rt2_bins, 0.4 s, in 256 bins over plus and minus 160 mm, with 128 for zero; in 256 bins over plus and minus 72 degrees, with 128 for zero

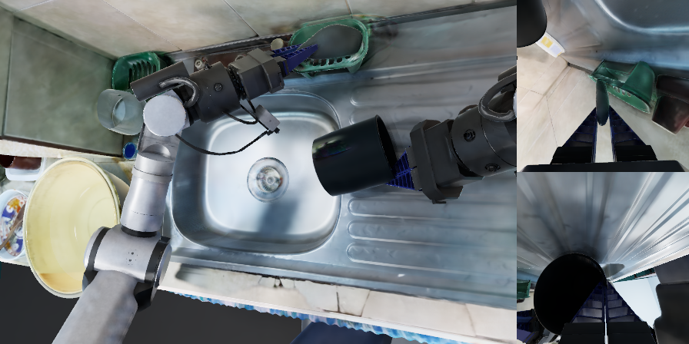R 349 -146 48, -23 66 -72, -97 -21 11, 4. L 581 -12 91, 44 -78 -45, 52 63 -58, 21. Camera 306 -202 696, 8 42 -90, 4 -91 -42

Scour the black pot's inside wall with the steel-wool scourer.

0 128 129 128 128 128 128 255 128 128 128 128 128 128 255
